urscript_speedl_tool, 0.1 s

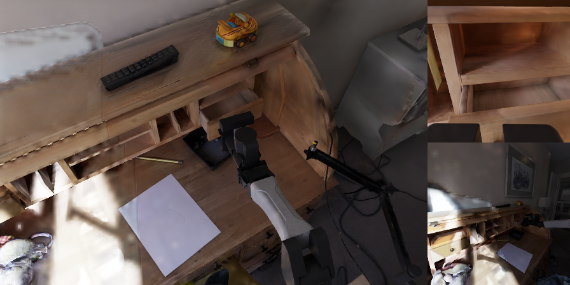R 32 825 625, -33 17 93, 94 0 34, 0. Camera 1025, 0 82 57, 100 0 0

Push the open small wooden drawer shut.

speedl(in_tool([0.008, -0.008, 0.051, -0.02, 0.09, -0.01]), a=5)
rq_move(255)
